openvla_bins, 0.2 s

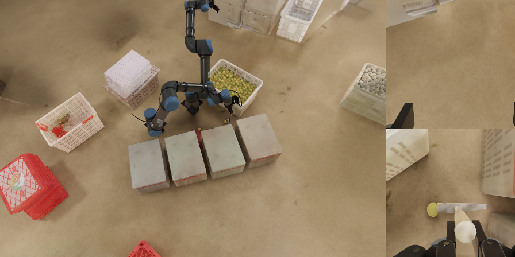R 346 -159 2158, 28 41 87, 29 83 -48, 17. L 217 -1184 2321, 42 7 90, 66 65 -36, 87. Camera 2165, -7 -45 -89

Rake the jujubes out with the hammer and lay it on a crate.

123 115 98 135 142 157 1 128 128 128 128 128 128 255
